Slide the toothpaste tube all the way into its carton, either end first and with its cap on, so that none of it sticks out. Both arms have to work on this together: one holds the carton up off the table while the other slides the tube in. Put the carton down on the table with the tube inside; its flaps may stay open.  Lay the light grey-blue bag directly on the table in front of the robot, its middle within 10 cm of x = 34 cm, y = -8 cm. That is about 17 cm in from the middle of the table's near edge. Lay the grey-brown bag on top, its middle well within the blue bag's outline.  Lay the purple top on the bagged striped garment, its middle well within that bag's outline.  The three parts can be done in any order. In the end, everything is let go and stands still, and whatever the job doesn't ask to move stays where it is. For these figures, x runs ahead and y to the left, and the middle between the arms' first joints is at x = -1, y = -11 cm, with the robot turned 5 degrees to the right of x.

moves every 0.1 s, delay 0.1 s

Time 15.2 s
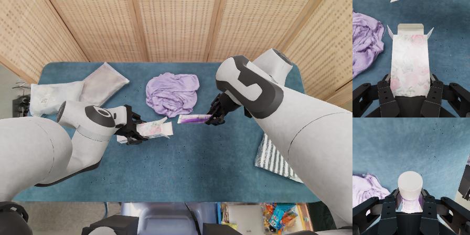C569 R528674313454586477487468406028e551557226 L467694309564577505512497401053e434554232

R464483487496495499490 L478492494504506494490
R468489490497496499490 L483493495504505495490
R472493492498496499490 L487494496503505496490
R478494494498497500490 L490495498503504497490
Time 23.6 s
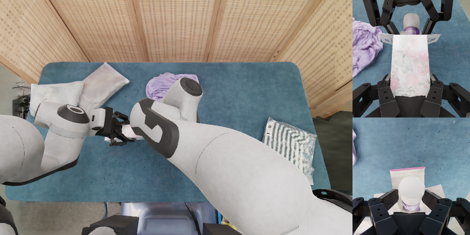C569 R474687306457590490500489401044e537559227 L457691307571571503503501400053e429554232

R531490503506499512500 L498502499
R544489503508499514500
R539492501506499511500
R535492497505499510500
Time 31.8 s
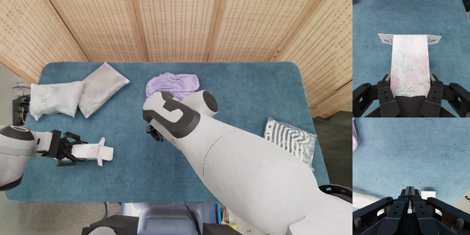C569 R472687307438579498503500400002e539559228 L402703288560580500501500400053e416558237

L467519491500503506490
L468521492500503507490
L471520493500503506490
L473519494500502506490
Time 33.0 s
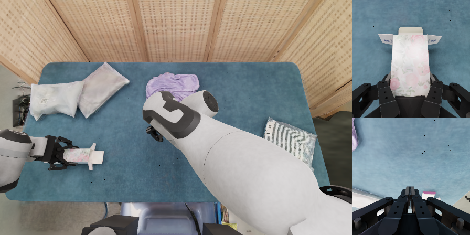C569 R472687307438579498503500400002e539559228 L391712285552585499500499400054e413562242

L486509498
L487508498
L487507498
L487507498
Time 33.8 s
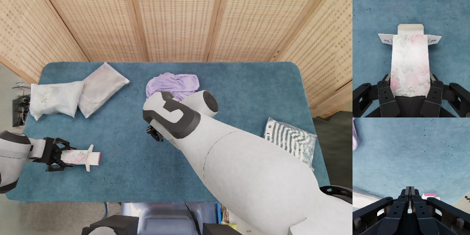C569 R472687307438579498503500400002e539559228 L387714284550586499499500400054e412563244

hold
hold
hold
hold
hold
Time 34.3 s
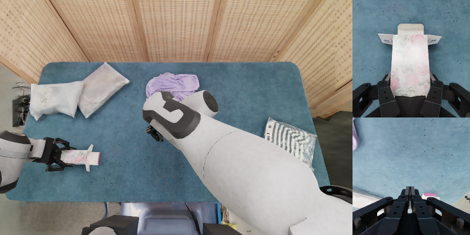C569 R472687307438579498503500400002e539559228 L387714285550586500499500400054e412563244

hold
hold
L501500500500500500523
L501500500500500500523
L501500500500500500523
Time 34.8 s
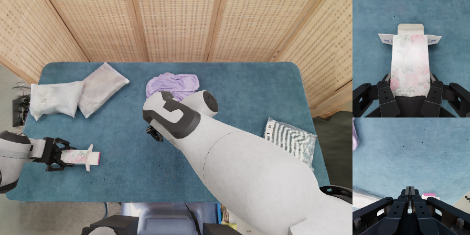C569 R472687307438579498503500400002e539559228 L387714285550586500499500400061e412563244

L501500500500500500515
R502502505502499498531 L500489499500500500506
R503504509503497495531 L500478499
R506506515506495492529 L499463500
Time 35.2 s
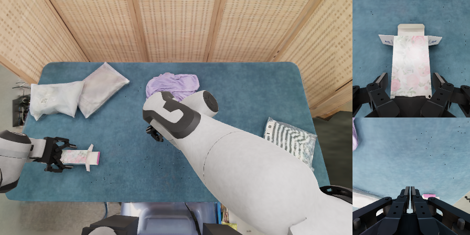C569 R473688307439579498504501400013e539559228 L387713285550586500499501400076e413562243

R507508521507494489520 L499450499
R505510523507495489511 L502444496
R504512525508495488500 L497450506499496502460
R503513527508495487500 L492459515500493504460
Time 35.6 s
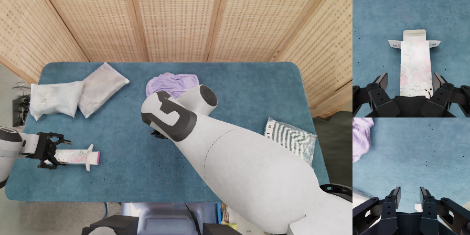C569 R476688312446584499513507401033e538560229 L385702289549587502499503400072e414558237

R502513526508495487500 L490469519500493505460
R502513527508495487500 L485482525500492507471
R502513527508495487500 L479491531500491509480
R502512527508495487500 L477497534500490510490
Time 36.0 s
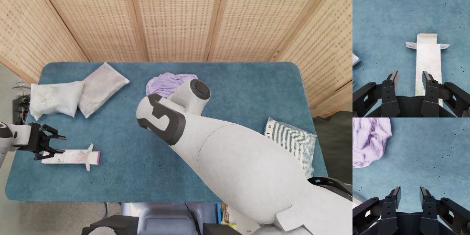C569 R479691317457590502522512403033e536562231 L382695297543590508506506400033e415556232

R502512528509495487500 L476501539501489510500
R502512528509495488500 L475504542501489510500
R502512528509495488500 L475506543501489509500
R502512528509495488500 L475507544501489509500
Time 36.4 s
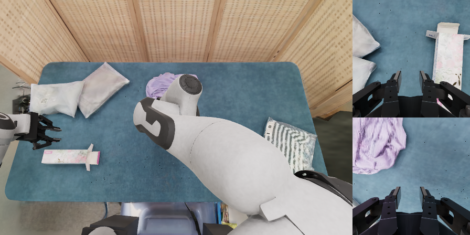C569 R482693323468595505531516406033e533564233 L375694308533593515514511402032e416557236

R502511529510495488500 L474507545502488509500
R501511529510495488500 L474506544502488509500
R500511529510495488500 L473506545502488509500
R500511529510495488500 L473506545502488509500
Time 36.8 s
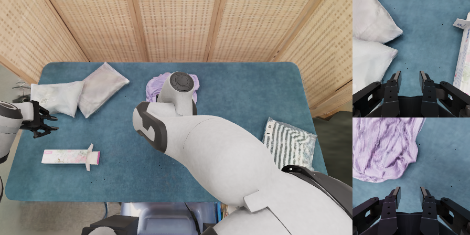C569 R485696329479597511540519410033e530567235 L368695321522595521522516404032e417561243

R500511528510495488500 L473505545502488509500
R500510528510495489500 L474506544502488509500
R499509526509495490500 L476505540502489508500
R498508524508496491500 L478505536502490507500
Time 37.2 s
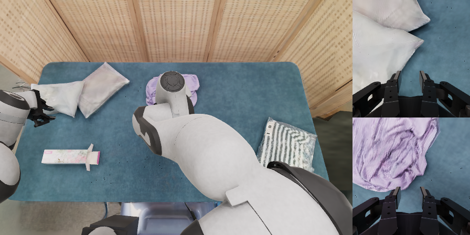C569 R488698335490598517550519416033e525570237 L361696334509596526530522407032e417566250

R496507521508497493500 L481505530502491505500
R495506518507498494500 L484504524502493504500
R494505516506499496500 L486503519501493503500
R494504514506499496500 L488502516501494503500
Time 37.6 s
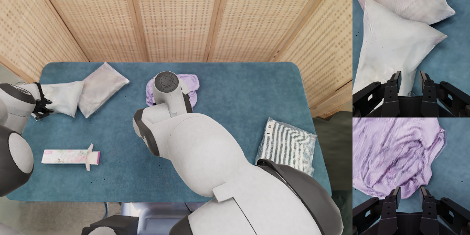C569 R488700338495598520554519418033e523572238 L358697340504596527533524409032e418569254

R494503514506500497500 L489501515501494502500
R494503513505500497500 L490501513501495502500
R494503512505500498500 L490501512501495502500
R493503512505500498500 L490501512501495502500
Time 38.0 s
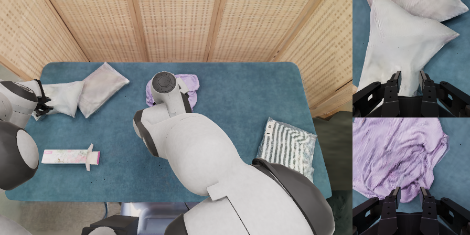C569 R489700340497598521556519419033e522573238 L356698343501596528535526410032e418571256

R493503511505500498500 L491500511501495502500
R493502510505500498500 L493500509501496501500
R492502509504501499500 L494500506500497501500
R492502508504501499500 L495500504500497500500
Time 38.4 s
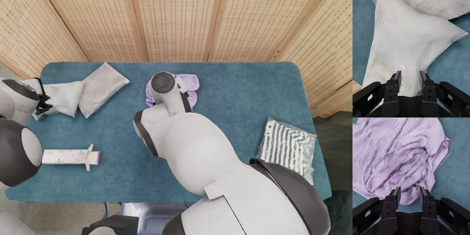C569 R490700341499597522557519420033e521573238 L355698345500596529536527411032e418572257

R492501508504501500500 L495500503500497500500
R492501507504501500500 L495499503500497500500
R493502506503501500500 L496499502500497500500
R495502504 L496499502
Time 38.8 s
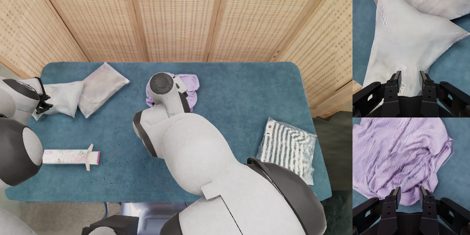C569 R488700342499597525557521421033e520574238 L354698346499596529537527411032e418573257

R498501502 L496500501
L497500500
L497500499
L498500498
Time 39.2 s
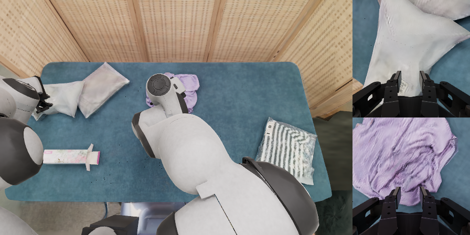C569 R487701343499597526557522421033e519575239 L354698347499596529539528412032e418573258

L498500498
hold
hold
hold
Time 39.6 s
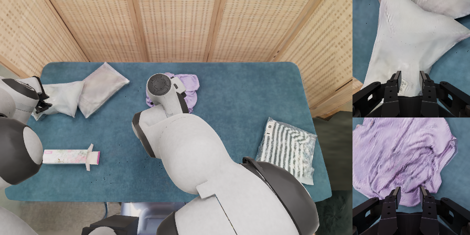C569 R488701343499597526557522420033e519575239 L353698346499596529539527412032e417573258

hold
hold
R499509496500502500500 L501509495
R498519494500505500500 L501518491
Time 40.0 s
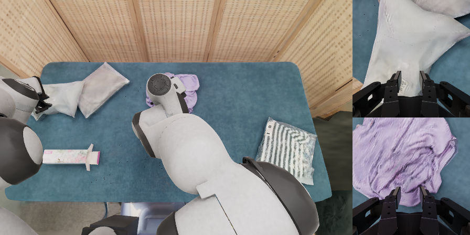C569 R488701343499597526556522420033e519575239 L353698346499596529538527412032e417574258

R498529494500505500500 L501527491
R499536495500503500500 L502533492
R500529497 L503526496
R500519499 L503516498
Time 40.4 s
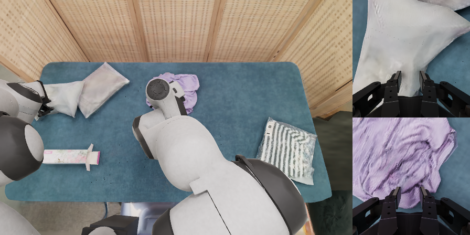C569 R487708341501597526554521419033e517577240 L353706344498596527539526412032e416575260

R499509500 L503506501502502499500
R499507500499501501467 L503503501502502499468
R499507500499501501467 L503503501502501499468
R499507499499501501470 L504503500502501499472
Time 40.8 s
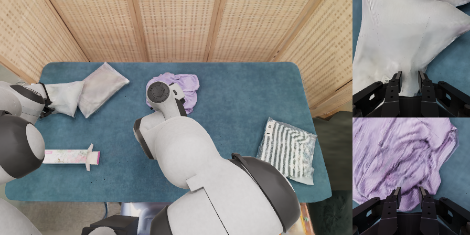C569 R487709342500596527554522419021e516579241 L352706344497596528538527412018e415576260

R501508498499501500479 L505504499502501499482
R501506498499501500489 L505504499501501499490
R501505499499500500491 L505504499500501499490
R501496495499500500491 L505495495500501499490
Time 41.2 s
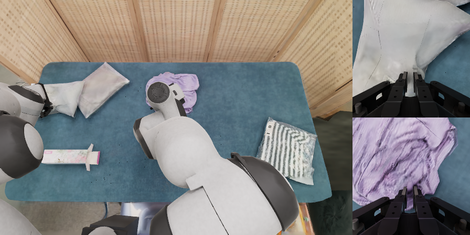C569 R487710342500596526553522418010e516579241 L352706344498596529538528412010e415576260

R500487491499500500491 L506486491
R500478488 L506478488
R500470484 L506469484
R500471484 L506471485
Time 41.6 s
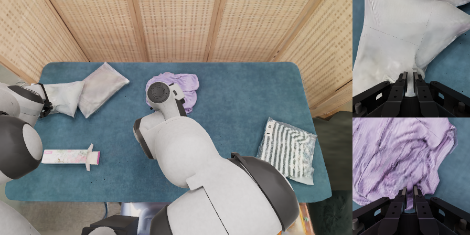C569 R487709341500596527553523418010e517578240 L352705344498595530538528412010e415575259

R501473485 L505475486
R503477487 L506482488
R504480489 L506487489
R504483492 L506489491
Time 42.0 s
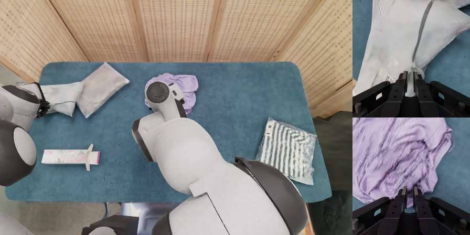C569 R486705339500597526553522418010e518575238 L352701342498595531538529412010e415572256

R503486495 L505490493
R502491499 L504492495
R501496501 L502495498
R500500502 L501498499
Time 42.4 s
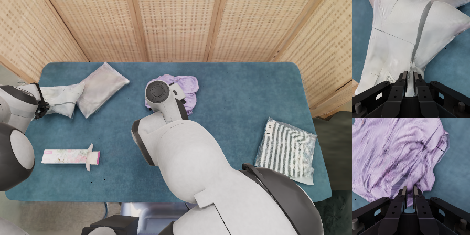C569 R487701337500597525553521418010e519573236 L354698340499596529537528411010e416570255

R499502503
R499503503 L499502501
R498502503 L499502502
R498502503 L499502502
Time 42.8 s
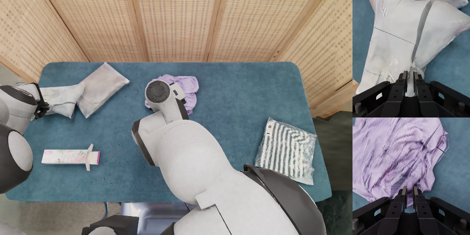C569 R487701337500597525553521418010e519572236 L354698340500596529538527411010e416570254

R498502503 L499502502
R499502503 L499502502
R499502503 L499502502
R499502503 L499502502
R498502504 L499502502
R498502504 L499502502
R499501503 L499502502
R499500502 L499501502
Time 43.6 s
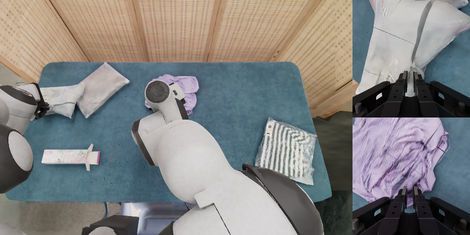C569 R487702337501597525553521418010e518573236 L354698339500596529538527411010e416570254

L498501502
L498500503
L498500503
L499500502
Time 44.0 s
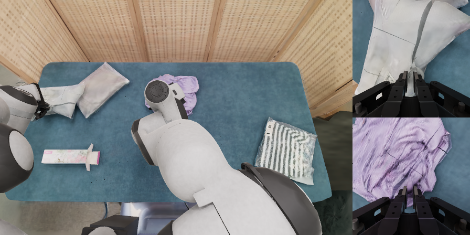C569 R487702338500597526553521418010e518573236 L354699340499596529537527411010e416570254

L499500501
hold
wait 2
R507490499497499500491 L502490498497499500490
R514479498494498500491 L505479496493499500490
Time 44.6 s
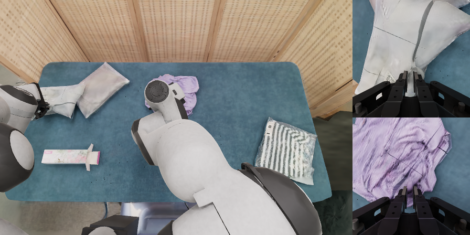C569 R487702338500597526553521418010e519572236 L354698340499596529538527411010e417570254

R527461496488497499491 L510461493487499499490
R536444494484495500491 L516445490483498498490
R542431491481493500491 L522432486480497498490
R543425488479492501491 L526427483479497497490
